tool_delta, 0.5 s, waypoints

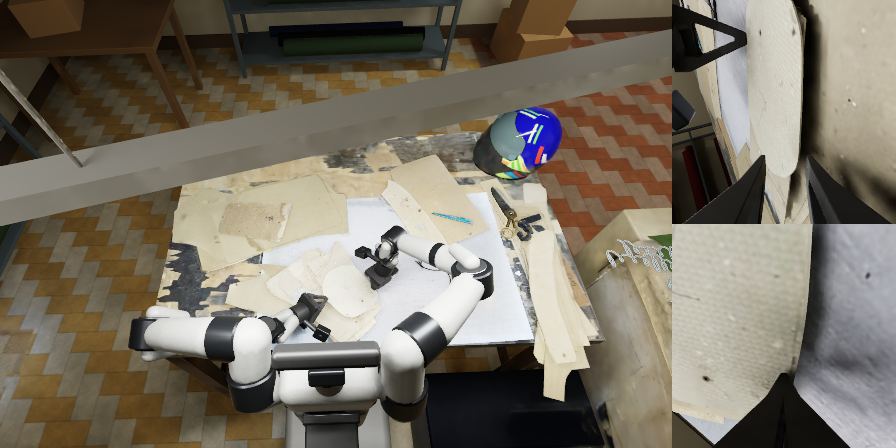R 102 1177 510, -25 94 -22, 70 34 63, 0. L -64 1141 446, 63 54 56, -40 84 -35, 26. Camera 1204, -2 84 54, 100 2 0

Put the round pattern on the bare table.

R500500500499500500500 L493503522502504503501
